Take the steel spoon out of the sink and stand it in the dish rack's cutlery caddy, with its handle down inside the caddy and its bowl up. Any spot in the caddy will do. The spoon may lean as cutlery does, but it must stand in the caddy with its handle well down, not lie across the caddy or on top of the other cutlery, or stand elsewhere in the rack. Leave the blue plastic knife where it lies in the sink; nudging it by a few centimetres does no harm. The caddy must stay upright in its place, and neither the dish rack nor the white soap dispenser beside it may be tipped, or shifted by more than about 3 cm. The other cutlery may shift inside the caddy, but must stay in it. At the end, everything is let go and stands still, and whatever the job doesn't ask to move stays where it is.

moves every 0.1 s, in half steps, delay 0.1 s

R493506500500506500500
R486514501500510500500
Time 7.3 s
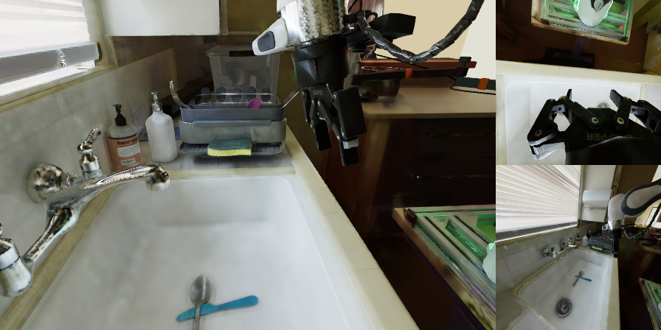C527 R533550348525596489514485402083e629442346

R468530499501526503500
R453546500501538503500
R438564502500550504500
R428576503501558503500
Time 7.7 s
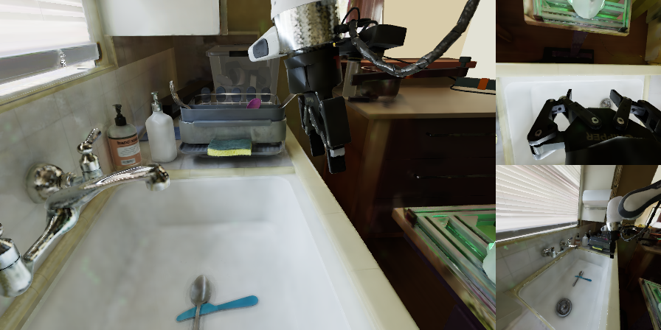C527 R528554347522597487503486401083e625442346

R422584504501564503500
R420586505501566503500
R418586504501568503500
R418584504503568502500
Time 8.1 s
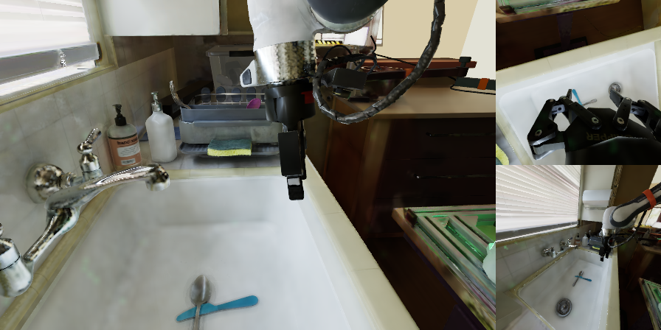C527 R519565348515597482477485404083e616443346

R416584503503568502500
R416584500503568502500
R413584496503566502500
R413586494503566502500
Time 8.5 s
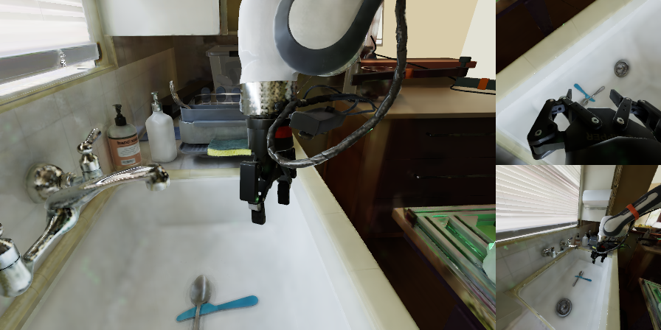C527 R507579349505598480443486419083e602446346

R414588492503566499500
R414590492503566499500
R415592493504566500500
R414594495504566500500
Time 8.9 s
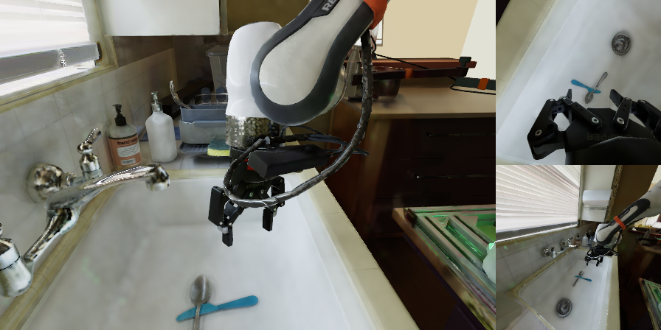C527 R497592349497598482420487442083e589452344

R418594492504566500500
R420594493504564500500
R426586495504558500500
R432578496503552499500
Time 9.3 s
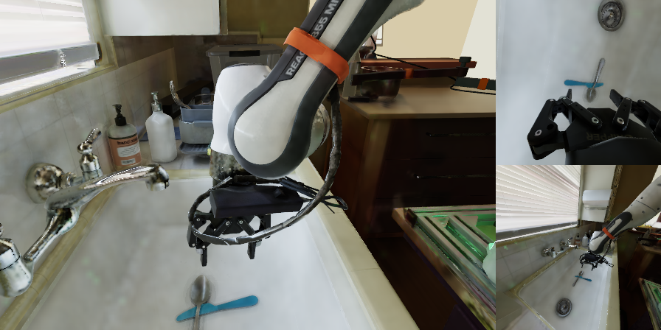C527 R488605348492599486405488470083e577460341

R440564499502544501500
R447552503502538501500
R458538503502528501500
R466526503502522501500
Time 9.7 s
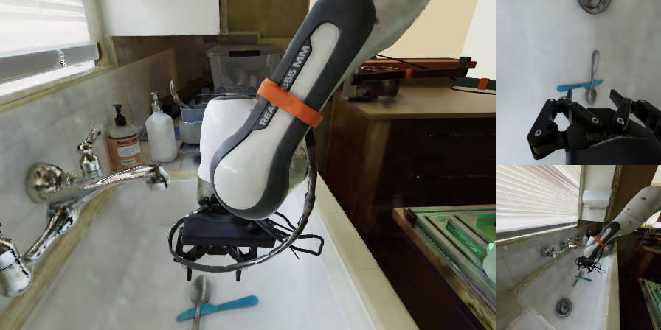C527 R482615348489599490401488490083e569467338

R474514501502514501500
R480506502500510500500
R486502501500506500500
R487500502
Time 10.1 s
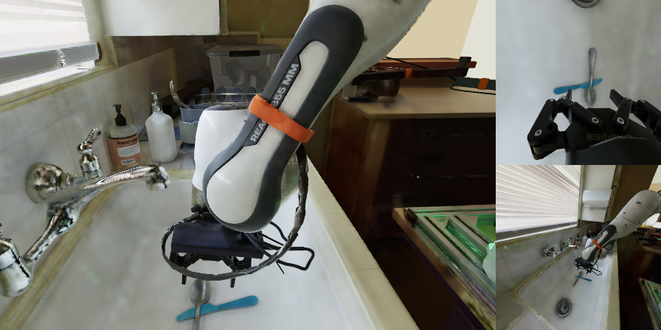C527 R480617348489599491401488496083e566470336

R490500501
R491500499
R494502499
R497502498
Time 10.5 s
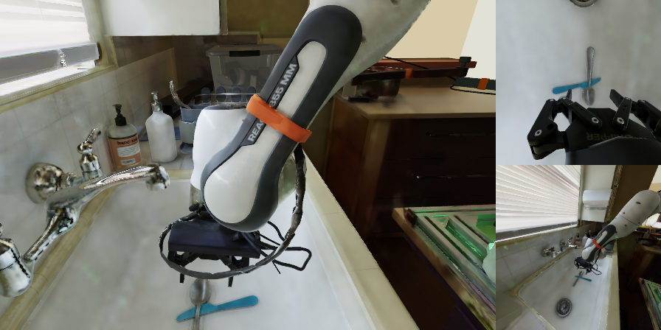C527 R479617348488599491401488497083e566471336

hold
hold
hold
hold
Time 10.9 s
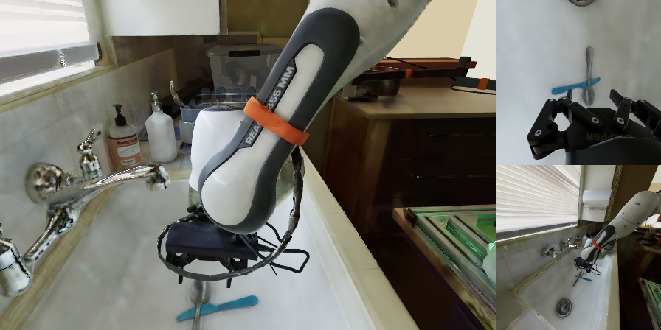C527 R478618348488599491401488498083e566471336

hold
hold
hold
R497510498500500500491
R492520498500500500491
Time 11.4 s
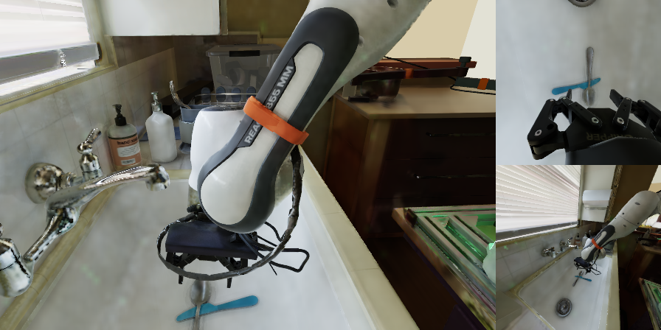C527 R478618348489599491401488498082e565471336

R484546495500500500473
R480562495500498500480
R478560494499498502483
R477560495501498503476
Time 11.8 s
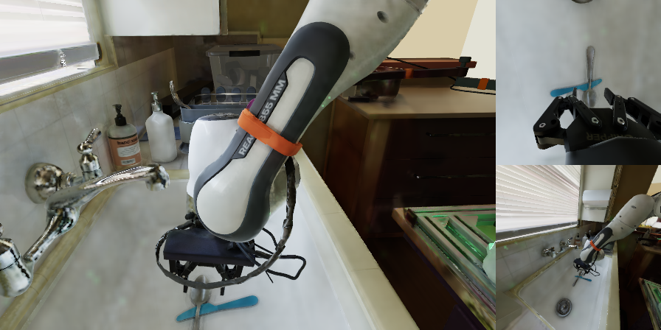C527 R478622347490599491401490498058e563474335

R476552497500498504484
R477546500501498505485
R478534501500498507494
R481530500500498507493
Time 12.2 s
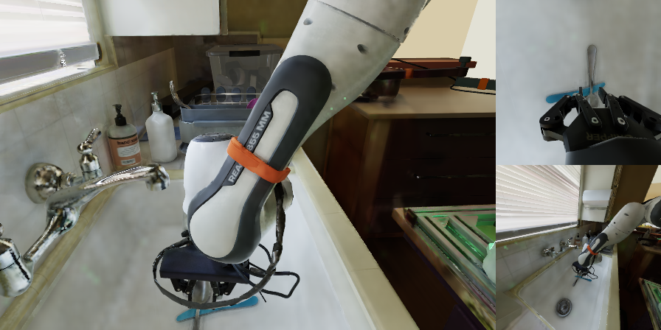C527 R476630347491599491400491499038e559480335

R484524500499496506493
R486524501500496504492
R485522502500496504500
R487518502501496505500
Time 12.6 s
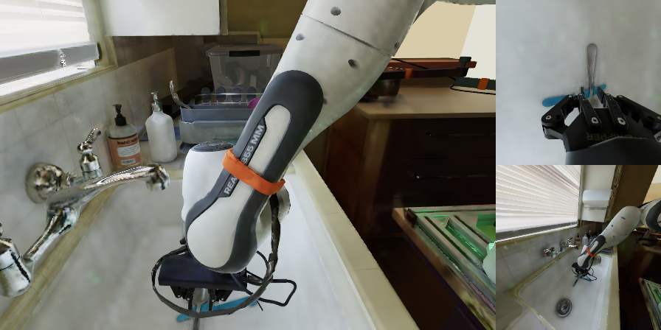C527 R475633346491599491400490499031e558483335

R488518500500496504500
R488520500499496506500
R490516501499498506500
R489512503500498507500
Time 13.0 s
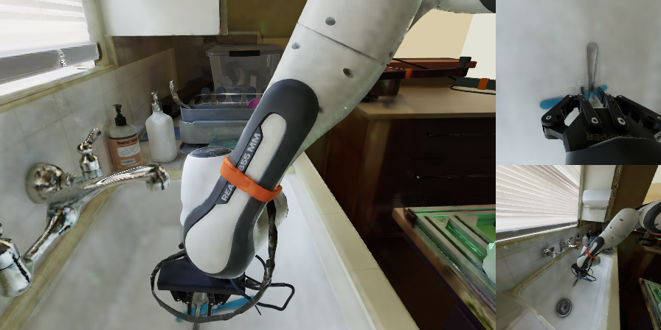C527 R475635346491599491400491499031e556485335

R491506504501498505500
R490504501501496505500
R490502501501496505500
R493502500501496505500
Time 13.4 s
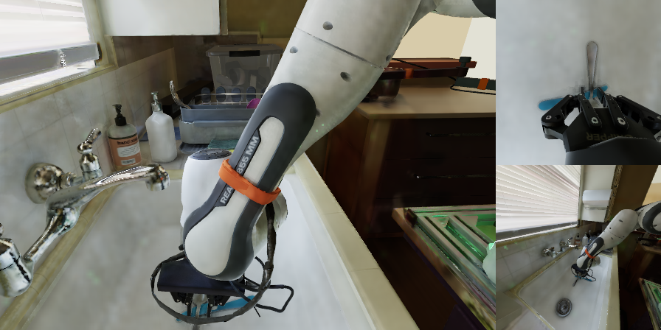C527 R474636346490599491400490499031e556486335

R495504501
R499504502
hold
hold
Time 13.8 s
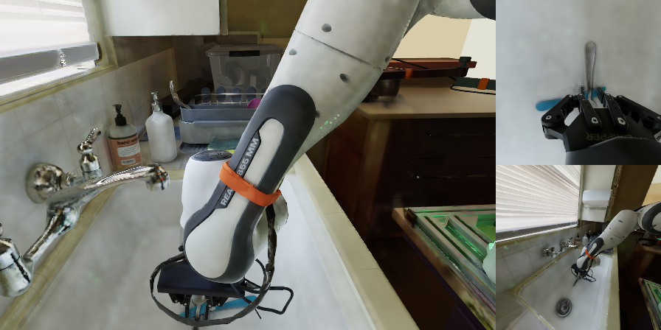C527 R473636346488599491401488497031e556486336

hold
hold
hold
hold
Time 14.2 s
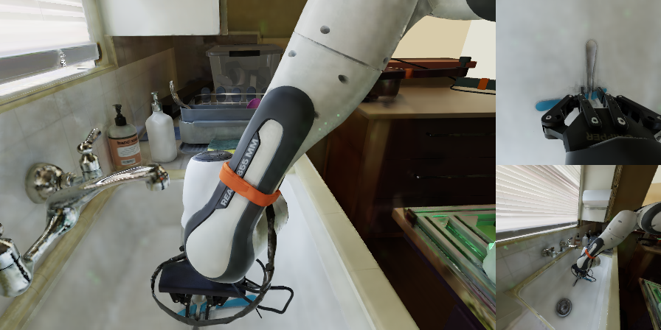C527 R473636347488599491401488497031e556486336

R501498498498500499469
R501498498498500499469
R501500498498500499472
R501498498500500500481
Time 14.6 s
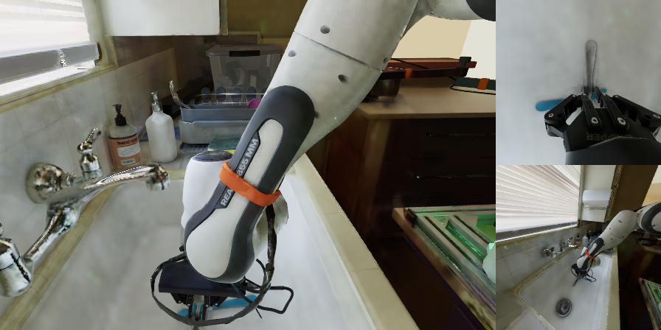C527 R473636346488599491401488497014e556486336

R501498498500500500490
R500498500500500500492
R500498500500500500492
R502488501500500500492
R503478502
R510452503
R515426507
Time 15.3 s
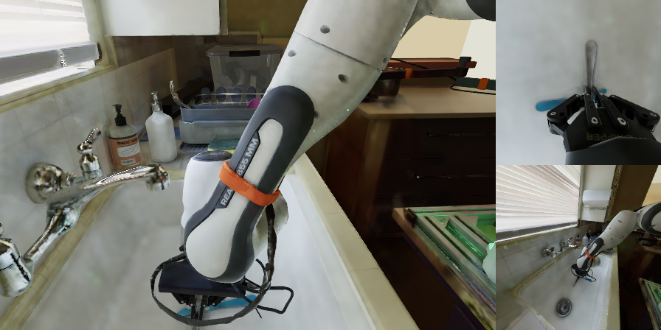C527 R473636346488599491401488497008e556485336

R532390513
R551364517500500496492
R577344523500498493492
R597332526499498490492
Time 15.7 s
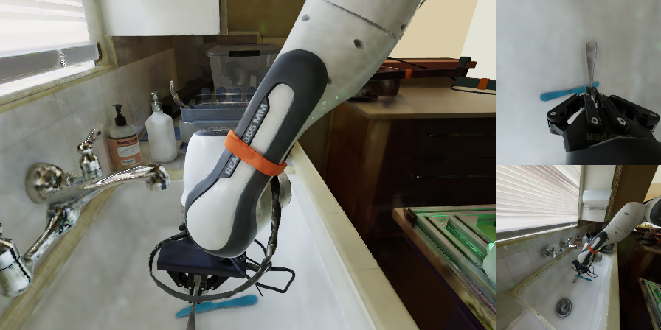C527 R473624349486599491401486498008e561477336

R604330540500498488492
R605330550498500487492
R592334565506502487492
R578340576514504488492
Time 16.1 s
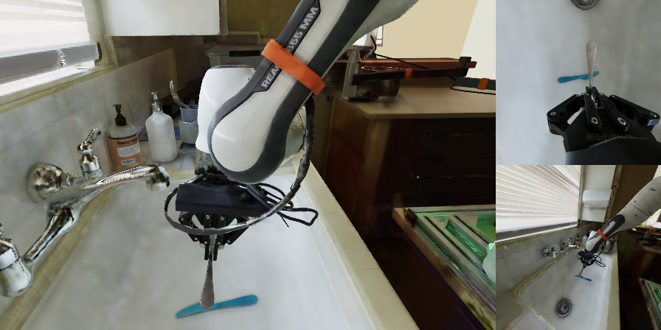C527 R481604355489599491401488495008e574462338

R559348585525504490492
R545356588531506491492
R528364597540506492492
R517370606545506492492
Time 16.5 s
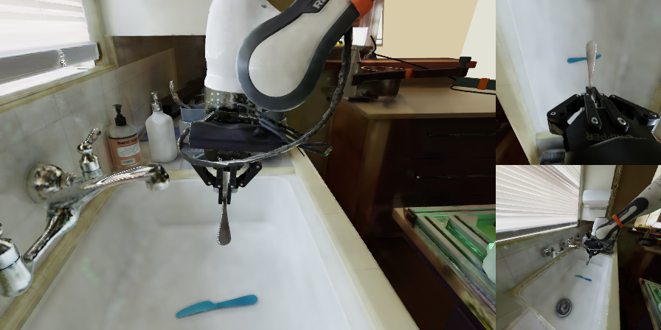C527 R488578371493600505400493493008e590451342

R500374615551506493492
R486376623555508494492
R476380628559508496492
R468382630563508496492
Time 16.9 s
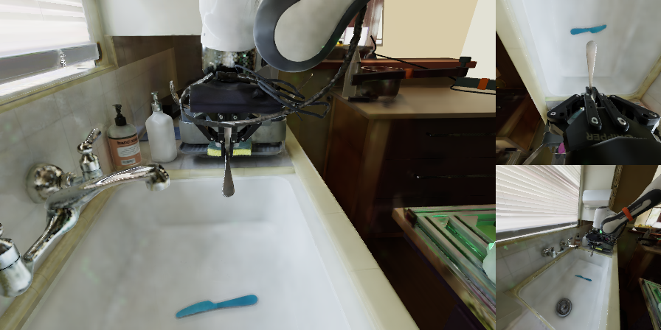C527 R488560388495595529400498492008e597448344

R460384635564506499492
R454388638564506499492
R447392641563506501492
R441396644563508501492
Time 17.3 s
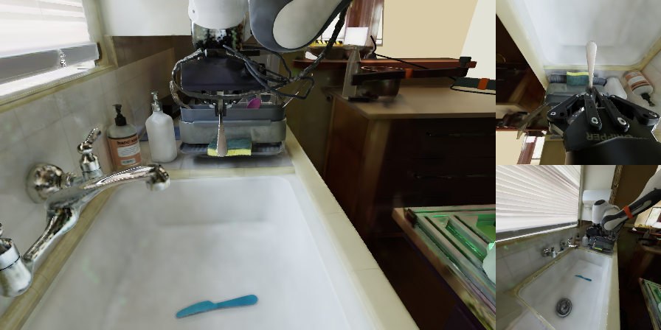C527 R483543408496583555400500492008e596448344

R437400638559506503492
R436404632555506503492
R440414618547506503492
R443422608540506503492
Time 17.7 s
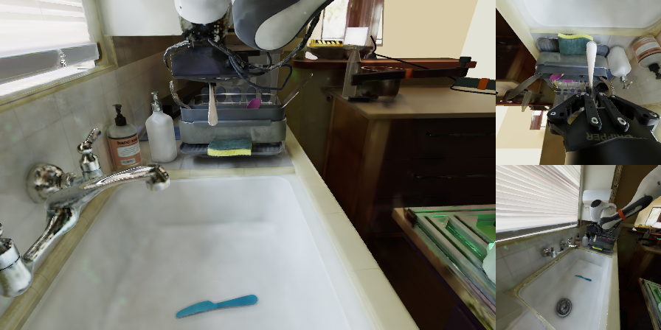C527 R476530427495567574400501493008e589452343

R449432591533504504492
R453440577528502503492
R459452557522502502492
R464460544518500501492
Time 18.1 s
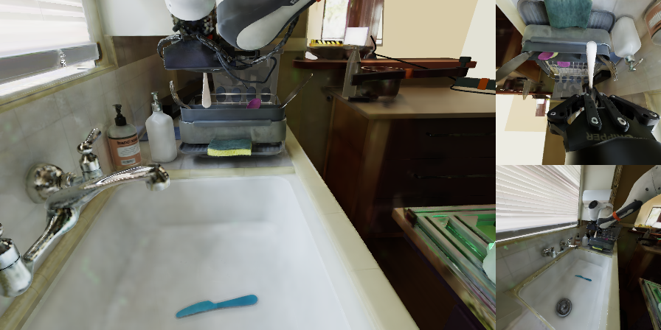C527 R471522439497557582400501495008e582456343

R471470529515498502492
R479476520512498500492
R483478513509498501492
R484478511509498501492
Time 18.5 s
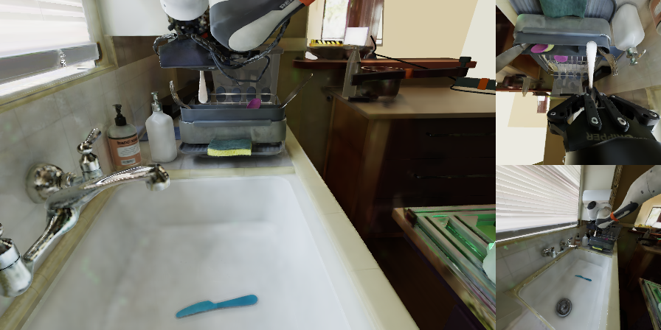C527 R469520442497555584400501496008e579458343

R487480511509498501492
R488480512509498501492
R489484510507498500492
R491490506
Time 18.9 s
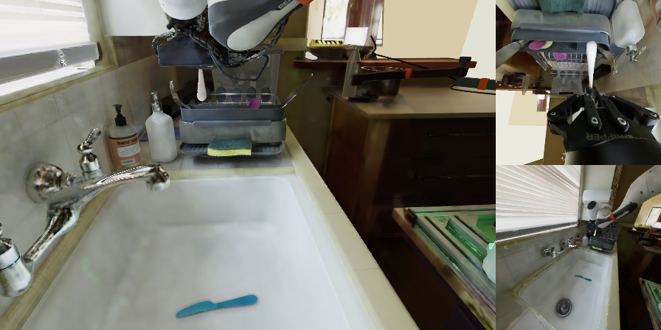C527 R468519443497553585400501496008e579458343

R495494501
hold
hold
hold
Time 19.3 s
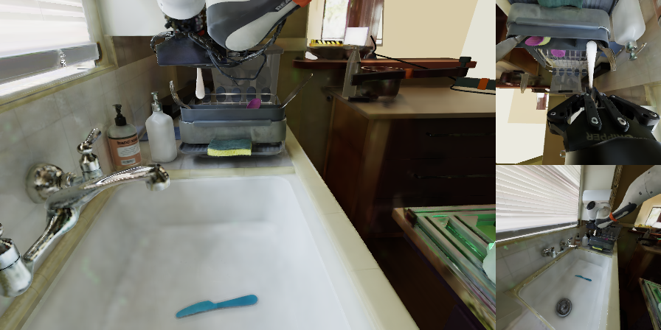C527 R467518444497551586400501495008e578459343

hold
R502502508
R503504518502500501492
R505508545506500501492
R507512565513500501492
R510536569517500503492
R512562561518500504492
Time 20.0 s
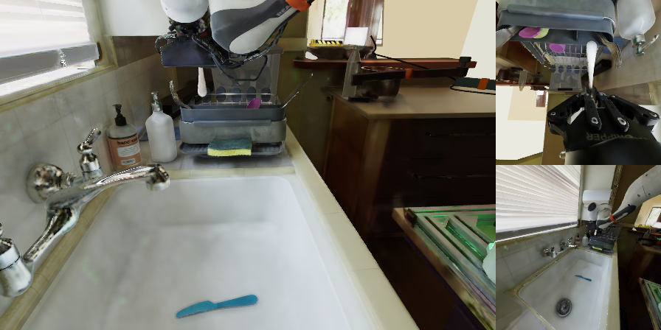C527 R468517450496547588400502494008e576460343

R512588531515500502492
R511602505511502502492
R512600488506502501492
R511594481
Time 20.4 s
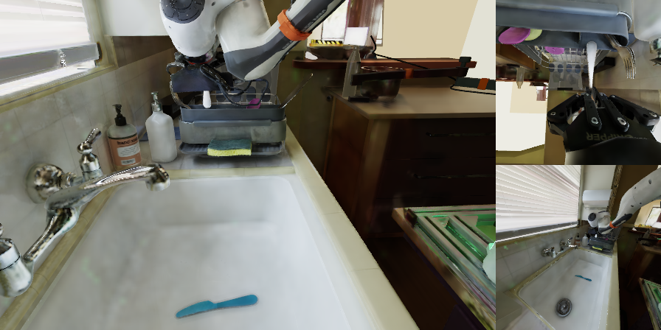C527 R469529455496540592400502494008e571465342

R513580482
R516570486
R515558490
R514548492
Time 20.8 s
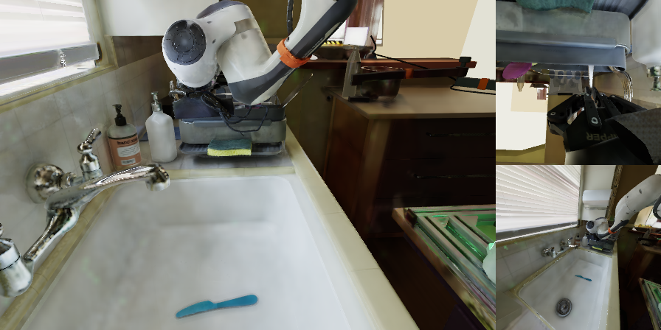C527 R469540453496538592400503494008e568468340

R513538494
R511532493
R510522495
R510516495
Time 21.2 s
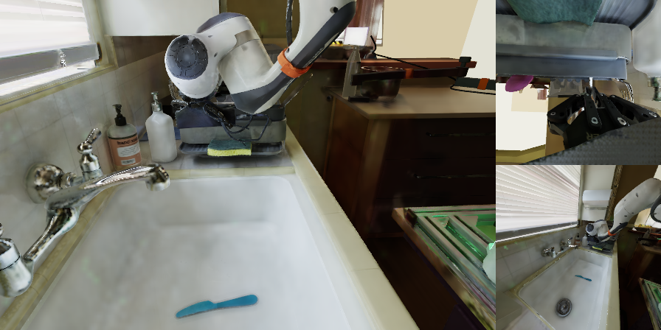C527 R470545452496538593400503495008e566470339

R509512496
R509510496
R509510496
R509510496
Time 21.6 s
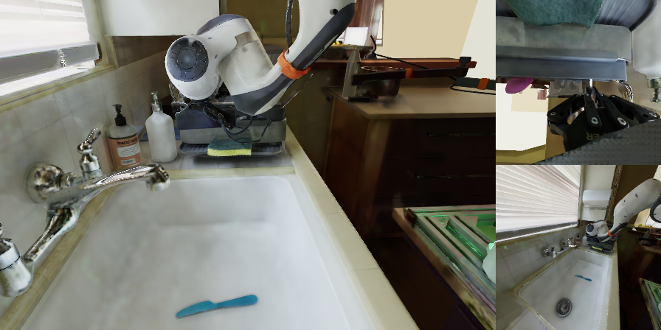C527 R470546452496538593400503495008e566471339

R509508496
R508506495
R505502496
R502498497
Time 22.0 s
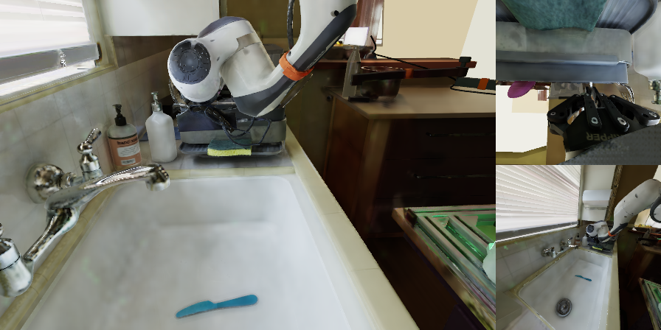C527 R471547452496538592400502495008e566471339

R502496497
R501496498
R501496498
R503496499
hold
